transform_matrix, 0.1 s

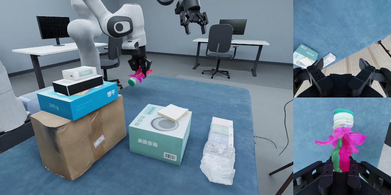R 352 246 122, 6 15 -99, -100 5 -5, 23. L 590 362 332, 34 -29 -90, 65 76 0, 85. Camera 751 -520 373, -40 82 -41, 90 44 1
right matrix: -0.038 -0.998 0.059 0.352 -0.988 0.046 0.149 0.246 -0.151 -0.052 -0.987 0.122; gripper: 0.023
left matrix: -0.681 0.651 0.335 0.590 0.584 0.759 -0.287 0.362 -0.441 0.000 -0.897 0.332; gripper: 0.085

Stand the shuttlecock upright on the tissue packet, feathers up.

right matrix: -0.064 -0.993 0.096 0.350 -0.945 0.091 0.315 0.217 -0.322 -0.071 -0.944 0.200
left matrix: -0.682 0.650 0.335 0.590 0.583 0.760 -0.286 0.362 -0.441 0.001 -0.898 0.332
